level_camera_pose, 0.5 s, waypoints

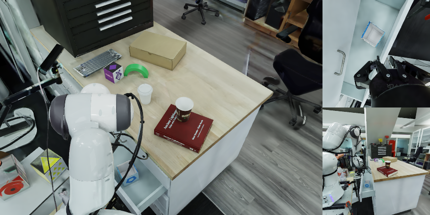R -289 1145 625, 14 99 5, -48 11 -87, 43. Camera 1017, 0 75 66, 100 0 0
R428786406514599505452511413043

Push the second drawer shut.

R408793406516598507483510402044
